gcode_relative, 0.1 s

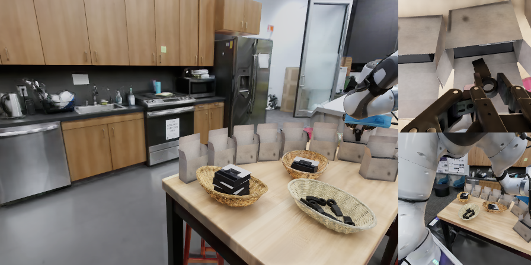R 549 -533 140, 25 -49 -84, 88 47 0, 25. Camera 77 516 423, 84 -45 -31, -47 -88 1

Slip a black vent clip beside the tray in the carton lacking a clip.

G91 G1 X0.0 Y-0.4 Z-0.1 A0.0 B0.0 C0.0 S0.2
